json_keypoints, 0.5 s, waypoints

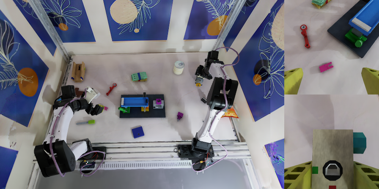R 493 -428 71, 44 -8 -90, -37 -92 -10, 46. L 261 248 142, 47 -55 -69, -75 -66 1, 85. Camera -169 -15 949, 51 1 -86, -2 -100 -2
{"right": {"points": [441.0, -418.6, 178.8, 505.6, -397.5, 74.5, 481.0, -458.5, 68.0]}, "left": {"points": [204.6, 314.5, 225.6, 221.1, 214.1, 143.2, 300.0, 282.8, 141.8]}}

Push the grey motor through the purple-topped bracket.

{"right": {"points": [406.8, -371.9, 249.4, 481.4, -341.5, 159.9, 476.3, -360.7, 151.7]}, "left": {"points": [204.7, 314.5, 225.7, 221.0, 213.7, 143.5, 300.6, 282.9, 142.1]}}
